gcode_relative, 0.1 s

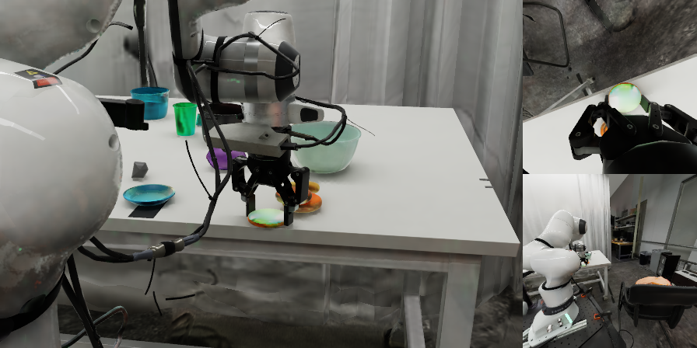R 609 -323 6, 0 -1 -100, 65 76 -1, 71. Camera -411 -131 442, 93 -16 -33, -17 -99 0

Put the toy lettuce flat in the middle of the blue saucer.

G91 G1 X0.8 Y1.5 Z2.5 A0.0 B0.0 C0.0 S30.8
